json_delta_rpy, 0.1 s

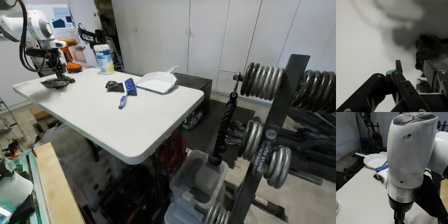R 603 -338 80, 2 1 -100, 91 41 2, 38. Camera -525 -206 380, 62 -57 -54, -69 -73 -3

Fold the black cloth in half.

{"arm": {"position": {"x": -0.6, "y": -0.2, "z": 0.4}}}
